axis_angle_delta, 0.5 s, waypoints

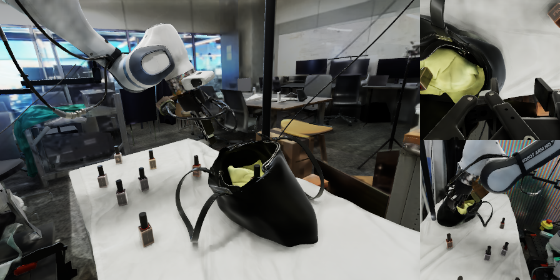R 667 79 173, 34 -12 -93, 27 96 -3, 47. Camera 322 -469 389, 50 80 -32, 84 -55 -5

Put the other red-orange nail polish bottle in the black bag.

position: -1.0 8.8 -4.0; rotation: 0.18 0.48 0.86 16.6; gripper: 4.6
